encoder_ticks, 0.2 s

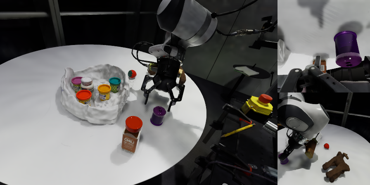R joints -17 26 19 -135 43 136 -149, 416 137 57, -24 59 -77, -93 -37 1, 74. Camera 278 477 366, 45 -68 -58, -77 -63 14
1852,2343,2268,517,2534,3590,358,74

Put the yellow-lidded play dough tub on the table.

1875,2250,2275,497,2517,3591,485,74
